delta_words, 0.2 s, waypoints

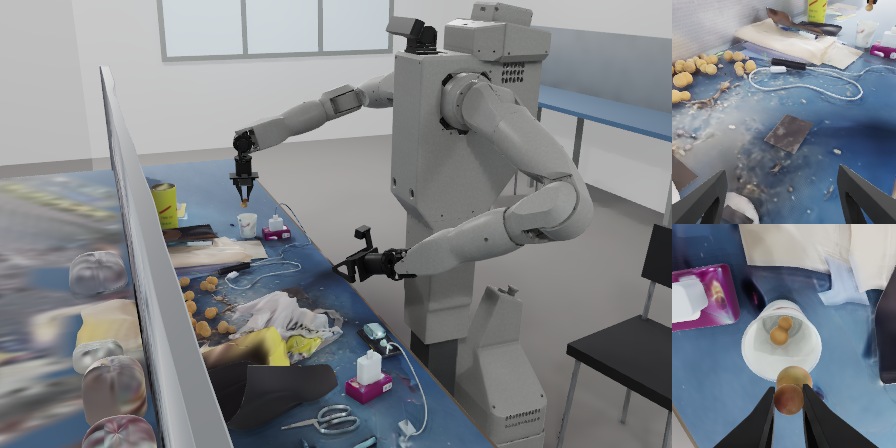R -328 734 2275, 0 100 0, -98 0 -17, 17. L 20 732 1677, -79 26 55, 57 1 82, 68. Camera 879, 0 34 94, 100 0 0

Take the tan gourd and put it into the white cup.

R right 3 down 7 away 1 tipright 1 close 2 L right 0 open 1
